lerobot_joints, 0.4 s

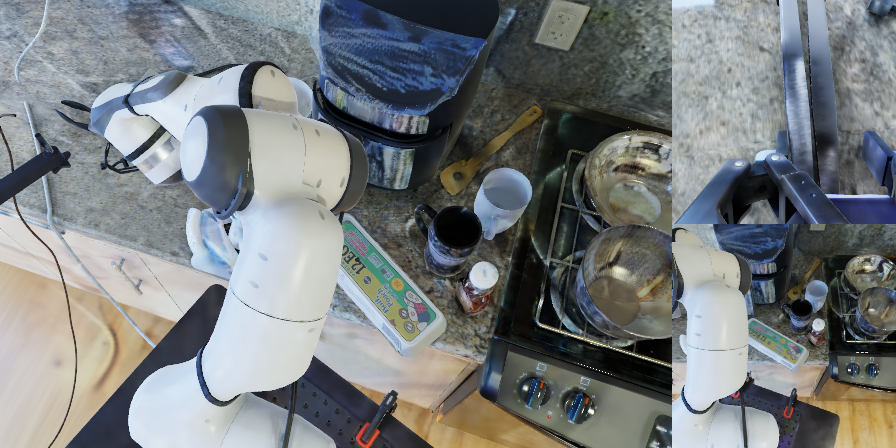R joints 12 49 47 -119 38 182 83, 342 582 -10, -9 64 -76, 99 14 1, 58. Camera 9 -141 1040, 35 25 -90, 59 -81 0
{"j1.pos": 12.4, "j2.pos": 49.3, "j3.pos": 47.1, "j4.pos": -119.2, "j5.pos": 37.7, "j6.pos": 181.8, "j7.pos": 83.2, "grip.pos": 65}

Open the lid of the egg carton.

{"j1.pos": 11.8, "j2.pos": 44.1, "j3.pos": 47.6, "j4.pos": -121.0, "j5.pos": 38.8, "j6.pos": 179.2, "j7.pos": 85.4, "grip.pos": 65}
